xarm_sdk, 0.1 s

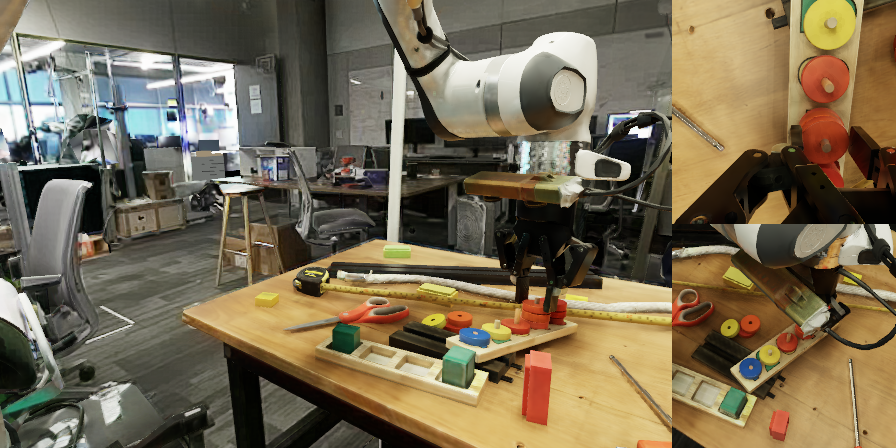R 633 -64 58, -11 -2 -99, 16 99 -3, 35. Camera 63 -305 298, 63 74 -22, 76 -65 -3
arm.set_servo_cartesian([632.8, -64.1, 58.5, -178.1, -5.9, 170.6])
arm.set_gripper_position(371)

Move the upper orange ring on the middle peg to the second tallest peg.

arm.set_servo_cartesian([631.7, -63.9, 57.4, -178.2, -5.5, 170.6])
arm.set_gripper_position(3)
